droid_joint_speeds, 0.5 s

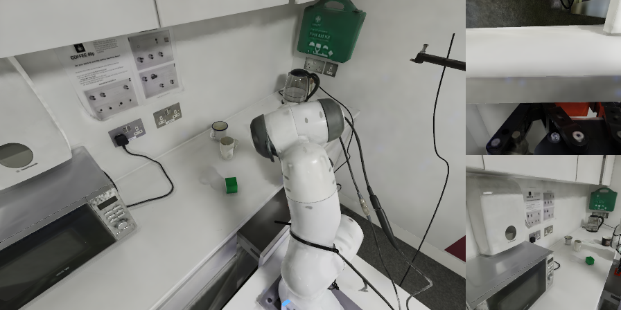R joints -6 27 -42 -147 81 154 -122, 233 -345 -140, 19 0 -98, -1 100 0, 50. Camera -16 332 770, 54 -51 -67, -70 -72 -1

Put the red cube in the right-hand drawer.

[-0.03, 0.07, 0.04, 0.03, 0.09, -0.02, -0.06, 0.88]
